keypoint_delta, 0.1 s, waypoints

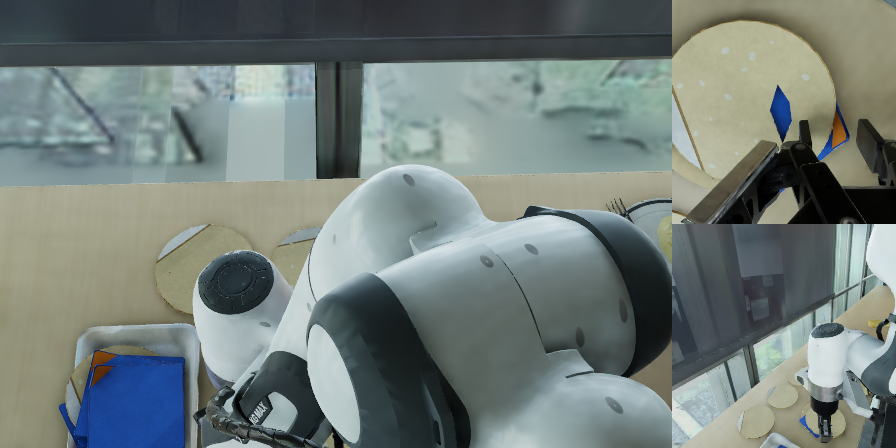R -89 1185 474, 0 100 0, -86 0 -51, 39. Camera 1211, 0 85 53, 100 0 0

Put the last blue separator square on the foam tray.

R501500499502500504494500500
